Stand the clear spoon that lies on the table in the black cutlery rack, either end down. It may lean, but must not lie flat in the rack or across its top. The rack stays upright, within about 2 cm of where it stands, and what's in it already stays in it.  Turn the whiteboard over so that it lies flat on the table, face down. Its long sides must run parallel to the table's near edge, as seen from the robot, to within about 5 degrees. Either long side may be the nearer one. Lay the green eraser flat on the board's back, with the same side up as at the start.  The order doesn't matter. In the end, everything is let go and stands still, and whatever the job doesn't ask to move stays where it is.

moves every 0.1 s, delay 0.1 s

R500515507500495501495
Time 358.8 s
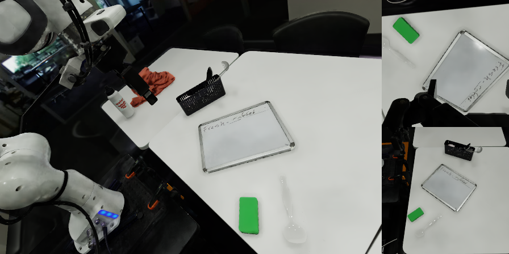C540 R445558351512599500443507582088e328477301

R499529513499490501495
R500552524499482502488
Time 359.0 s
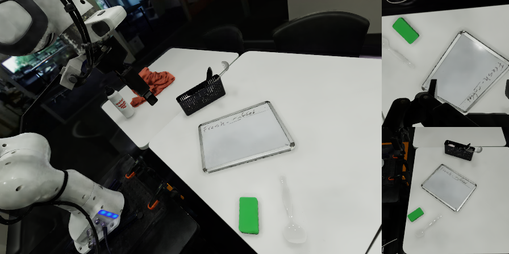C540 R444559351511599500442507581085e329477301

R501569532499476503492
R502580536499472503485
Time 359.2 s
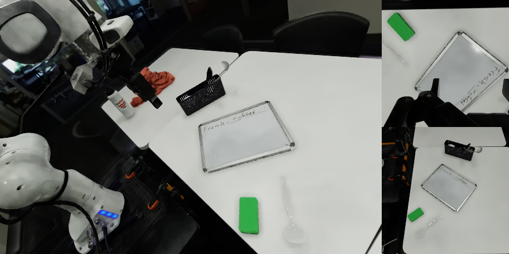C540 R443566355511599501435507575078e331476302

R503584537498471504492
R504584537498471504485
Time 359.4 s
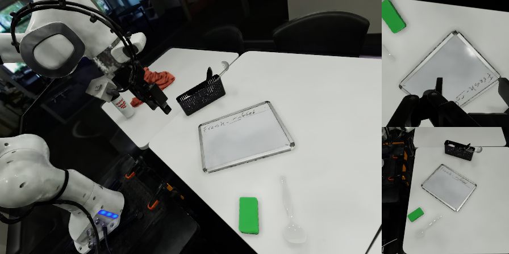C540 R443578360510600501424506565070e338474304

R505583537498471504492
R506583537498471504485
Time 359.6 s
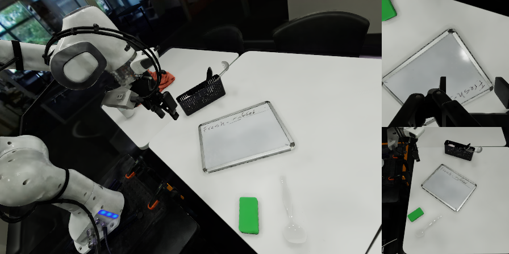C540 R442590366508600501415506553061e346472309

R506584537498471504492
R507584535498472504487
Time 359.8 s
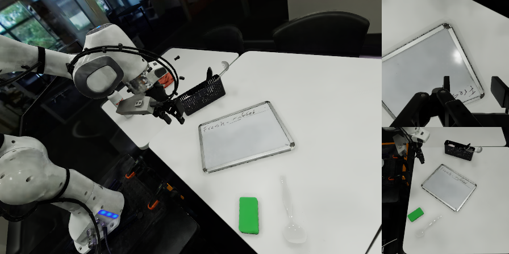C540 R441599370506600502410505543057e353471314

R509583533498474503494
R513580530497477502491
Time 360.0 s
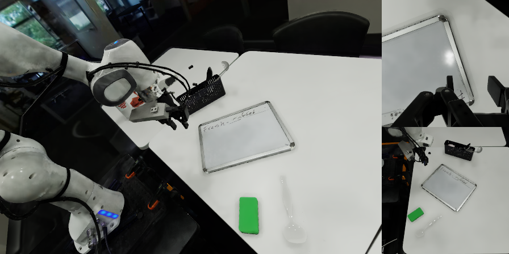C540 R440614376503600503404502526046e364472326

R514579528497479501500
R513578526498481501495
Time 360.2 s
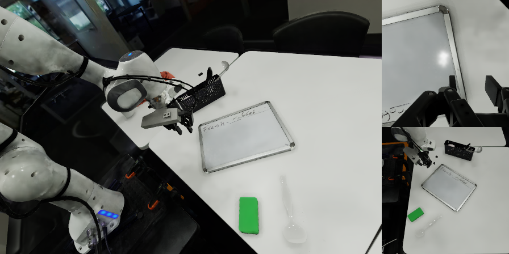C540 R440625380501600502401501515041e373475337

R512577524498483501500
R512567518499487501500
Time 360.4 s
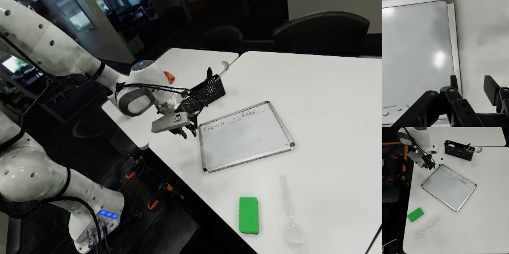C540 R440633383501600501400501508040e378479345

R513558514500490501500
R513542510501494500500
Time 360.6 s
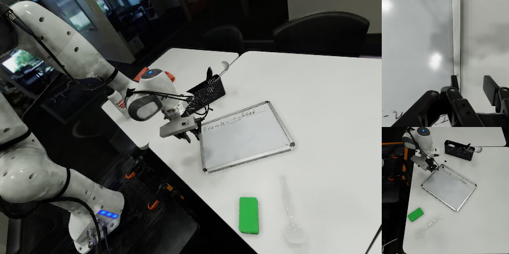C540 R439645386500600499400500499038e386486354

R512530507501497500500
R511519506
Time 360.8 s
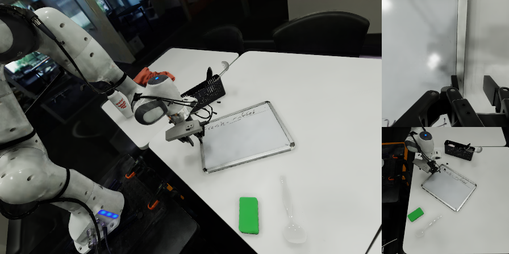C540 R440651387499600498400499496038e391490357

R509513506
R508510506
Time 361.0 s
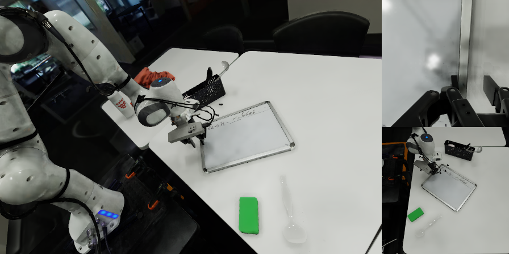C540 R441654387499600498400499495038e393492359

R507509505
R507509504
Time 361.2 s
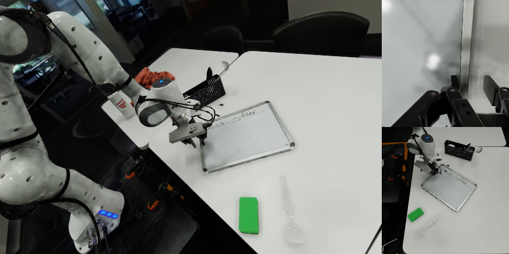C540 R441655387499600498400499495038e393493359

R507509503
R507509503
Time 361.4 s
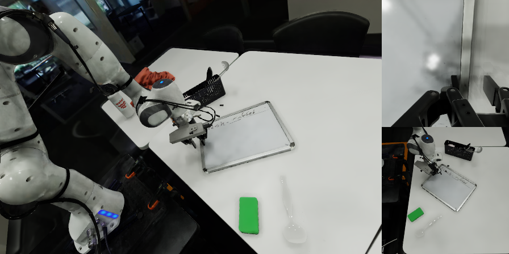C540 R441656387499600498400499495038e394494359

R507509503
R507507504
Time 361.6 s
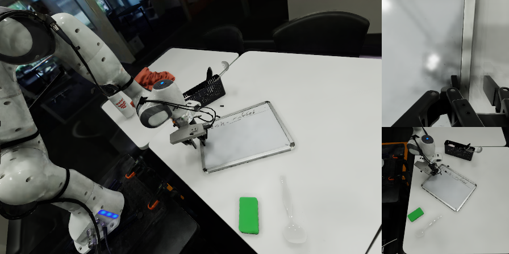C540 R441656387499600498400499495038e394494360

R507507503
R506507503
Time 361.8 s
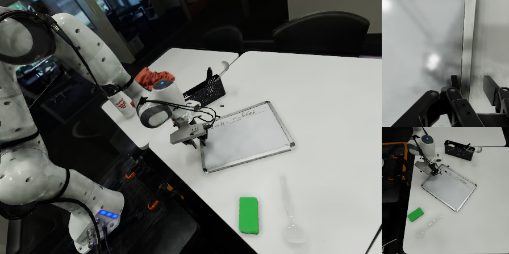C540 R441656387499600498400499495038e395494360

R506507503
R506507503
R506507503
R505507502
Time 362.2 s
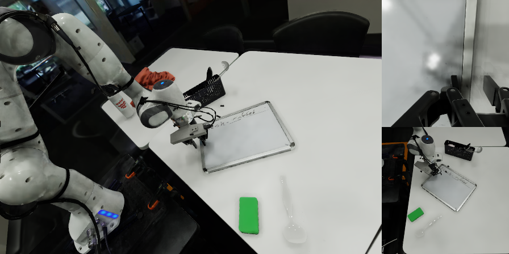C540 R441657388499600499400499495038e395494359

R504507501
R502507501
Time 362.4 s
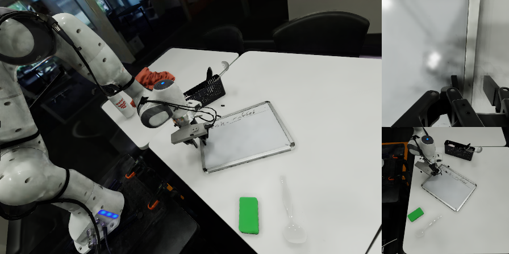C540 R442657388499600500400499495038e395494359

R501507500
R501507500
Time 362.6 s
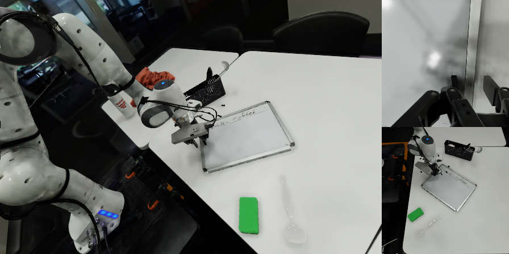C540 R442657388500600500400500495038e395494359

R501507500
R501507500
R501507500
R500507499
R500507499
R500507499
R500507499
R500503500500500500462
R499500500500500500462
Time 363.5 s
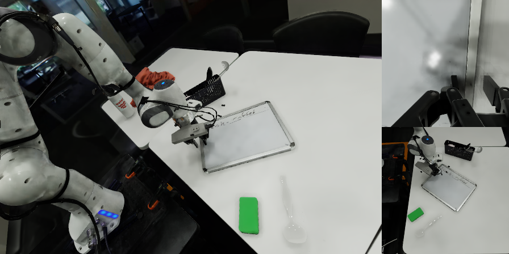C540 R442657388500600500400500495038e395495359

R499500500500500500464
R496501499499500501474
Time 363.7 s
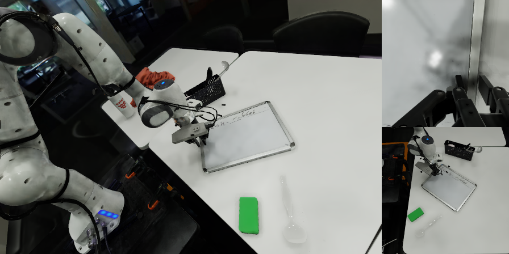C540 R443656388500600500400500495026e396495359

R496501498499500501483
R496501498499500501487
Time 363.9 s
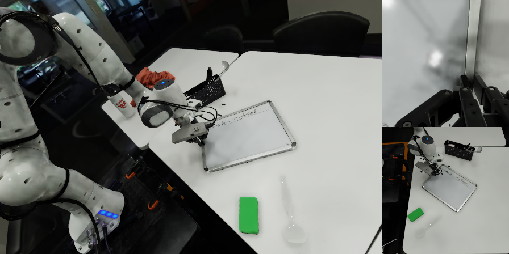C540 R443656389500600501400501495013e396495359

R496501498499500501487
R496501497499500501487
R506486505501500500490
R515471512503500498490
R520453516504500502490
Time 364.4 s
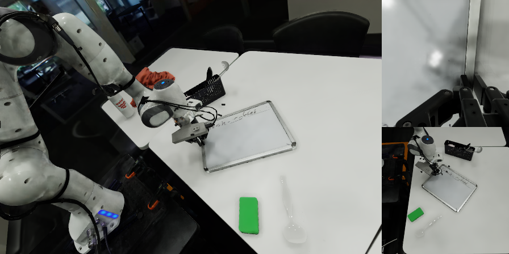C540 R443656389500600501400501495013e396495359

R523435517504500505490
R523420514503500510490
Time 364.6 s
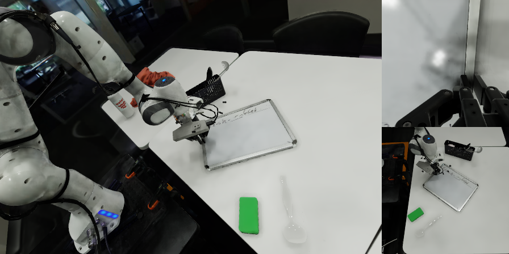C540 R445653391499600502400499495013e395493358

R522412509503499513490
R518408503501498517490
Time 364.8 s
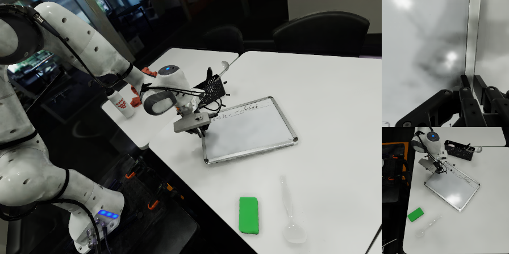C540 R448645394492600503400493496013e393490354

R514408498500498520490
R509411494499498523490
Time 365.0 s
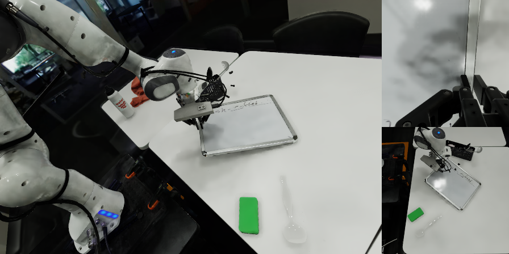C540 R449634395482598504402482496013e390486350

R505414491498497525490
R502420490497497527490
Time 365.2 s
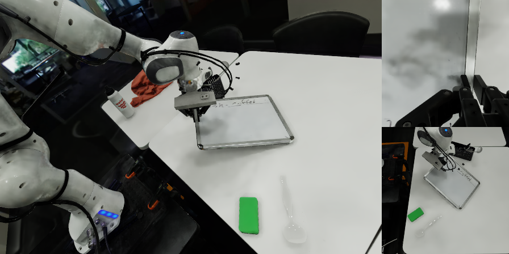C540 R450622395469595503405470495013e390485347

R499424491496498529490
R499429492497498530490
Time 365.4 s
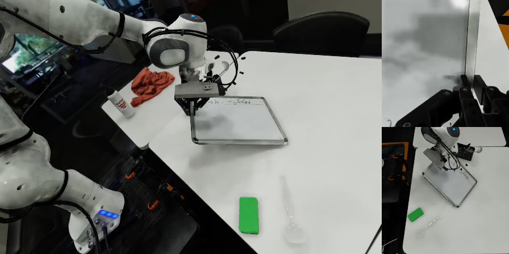C540 R449611393456590501410456494013e391485345

R500434495497499530490
R500433496497499530490
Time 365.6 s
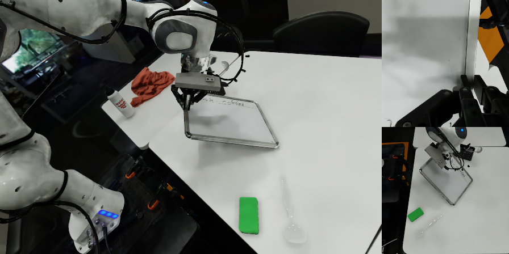C540 R448603392446584500416446494013e393486345

R499429496497499530490
R492426494496500533490
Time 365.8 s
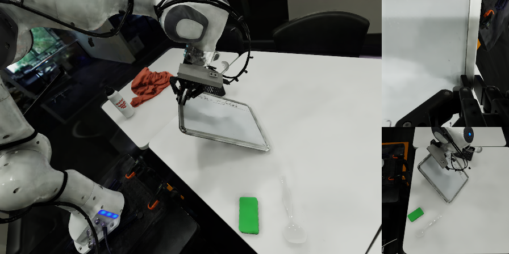C540 R446593391431572498428431494013e399490346

R486423492494502536490
R482432495495509536490
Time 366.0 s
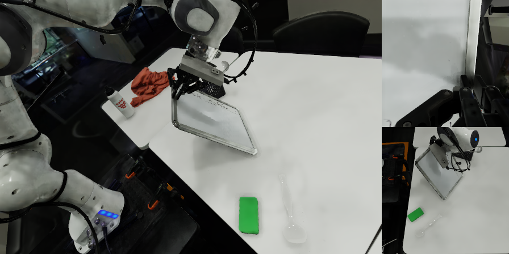C540 R444584390419559498441419494013e403494346

R480442497495516534490
R484453502497523530490
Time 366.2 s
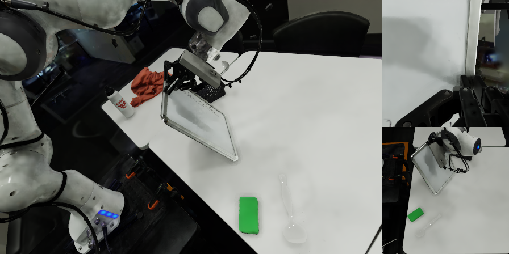C540 R440576390410543501457410498013e408498346

R486459505498527527490
R487465509499529524490
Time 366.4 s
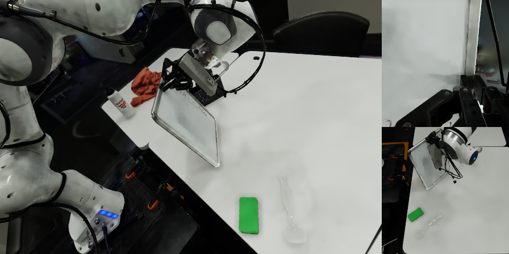C540 R438572391405529512471404502013e411500344

R486468510500530522490
R485475512501531520490
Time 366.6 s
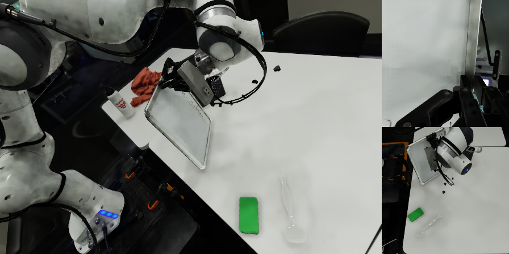C540 R438571393405520524480402503013e412501341

R485482515501533518490
R489487517504534517490
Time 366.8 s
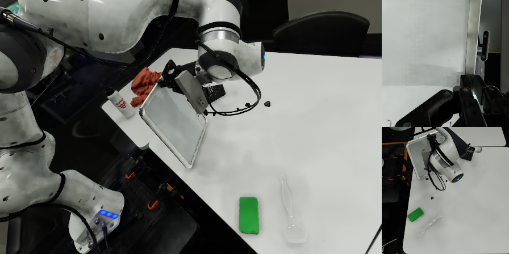C540 R438570395408508538492400503013e412500339

R493490518506534517490
R499486516510529515490
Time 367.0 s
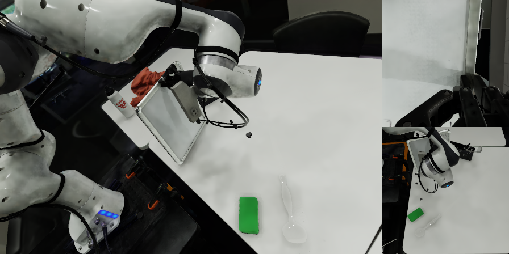C540 R438572399418497557503400499013e411498336

R505483513513523512490
R502481507510514507490
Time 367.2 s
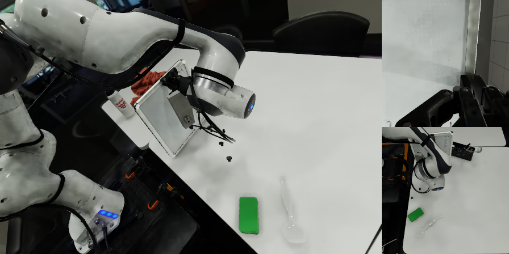C540 R439572402429487569510401492013e410497335

R499480503506507504490
R497480501503502502490
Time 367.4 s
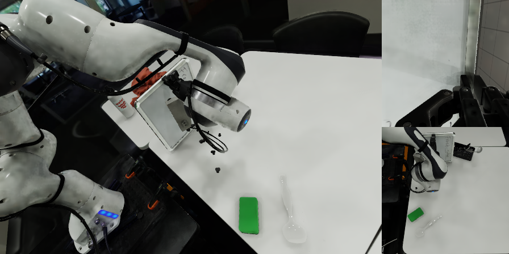C540 R440572403435481574513402486013e411497334

R496480500
R496480499
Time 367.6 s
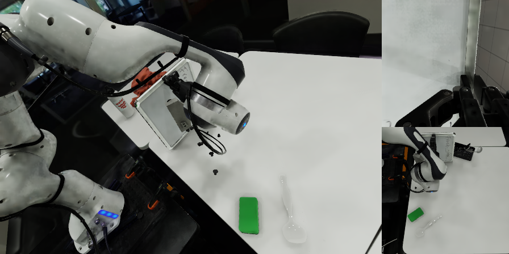C540 R440572404436480575513402485013e411498334

R495480499
R495481498
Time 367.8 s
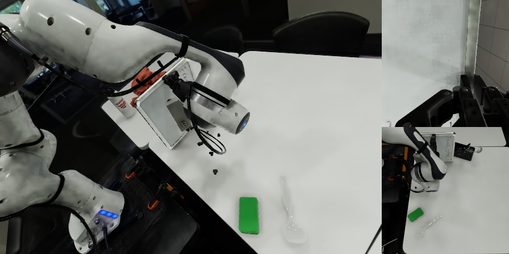C540 R440572404436480575513402485013e411497334

R495483497
R496487497
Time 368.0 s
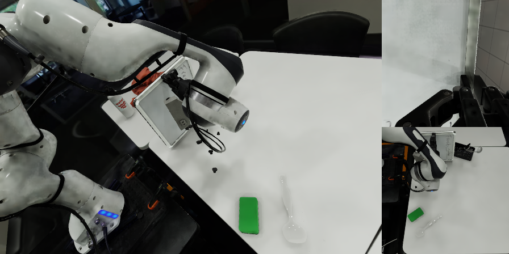C540 R440571404436480574512402484013e410497334

R497492497
R499497498
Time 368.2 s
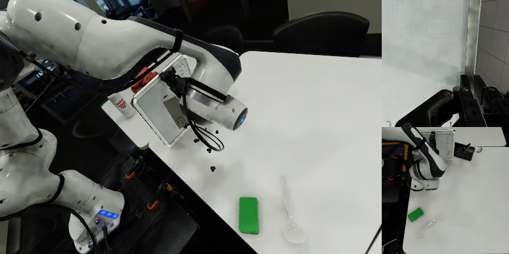C540 R440568404436480574512402484013e409495333

hold
R501502500
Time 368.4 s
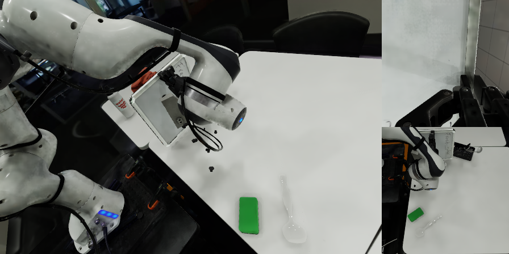C540 R439567403436479574513402484013e408494333

R501502501
R501502501
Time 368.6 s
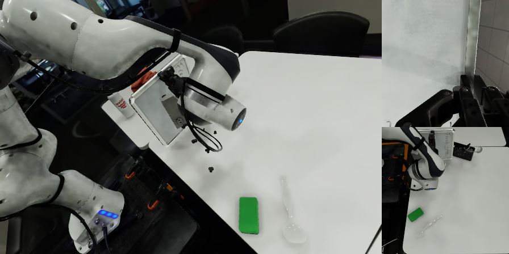C540 R439567403436479574514402484013e408494333

R502502501
R502502501
R502502500
R502502500
R502502500
R502501500
R502501500
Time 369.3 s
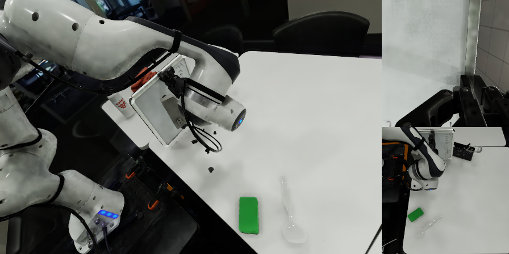C540 R439567403436479574514402484013e408495333

hold
hold
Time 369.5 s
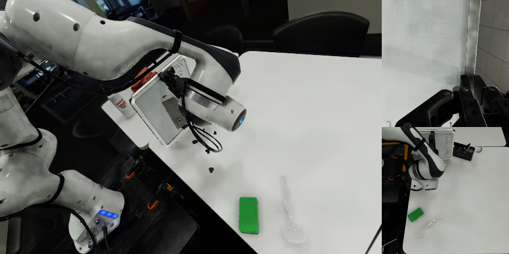C540 R439567403436479574514402484013e408495333

hold
hold
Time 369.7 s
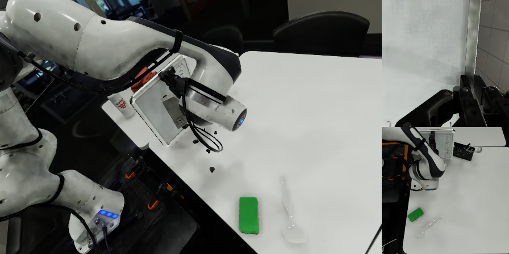C540 R439567403436479574514402484013e409495333

hold
hold
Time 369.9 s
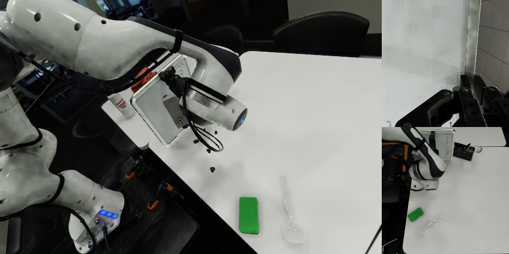C540 R440567403436479574514402484013e409495333

R503506496
R506512492
R508519489
R508524487
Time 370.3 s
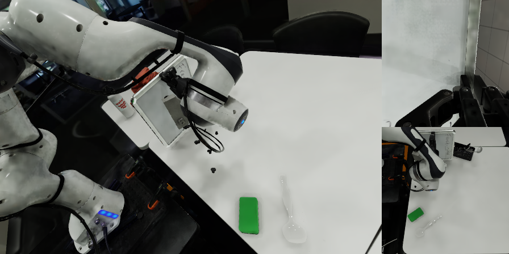C540 R440568403437479574514402484013e410496333

R509524479498499497516
R510522472496498495516
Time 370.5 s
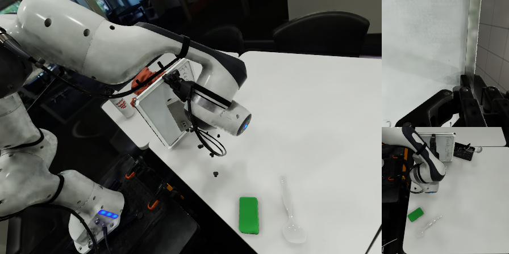C540 R442571402437478575515402484013e412498332

R518522464492498492535
R526526458489498489527
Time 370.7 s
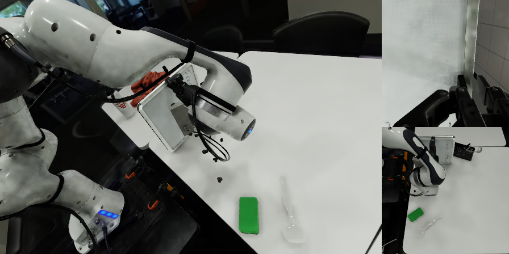C540 R444574398437480575515402486025e413500332

R534537452486499486519
R538547449485499486510
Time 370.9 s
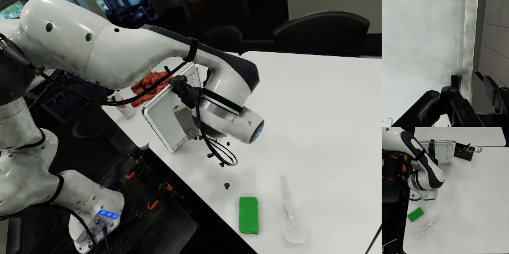C540 R448575392436485576510401490042e414500330

R540559450484499485500
R540567452483498485500
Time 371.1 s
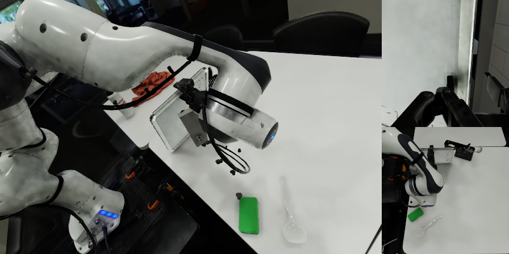C540 R454579384436494577505400496048e416502328

R538574456483498484500
R536578460483497484500
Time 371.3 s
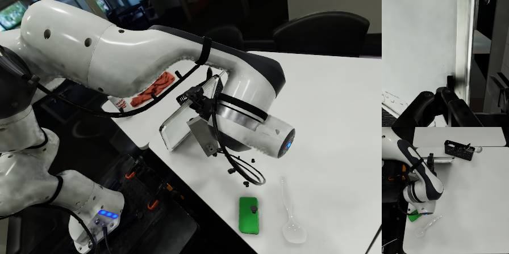C540 R458585379436501577501400502048e418505326

R534581463483497484500
R532582465484497484500
